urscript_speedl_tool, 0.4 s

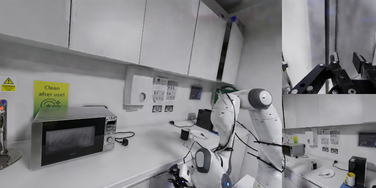R 241 553 649, -44 57 69, 31 82 -48, 33. Camera 501, 1 10 100, 99 -12 0

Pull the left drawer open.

speedl(in_tool([0.000, -0.002, 0.044, 0.00, 0.00, 0.00]), a=5)
rq_move(160)
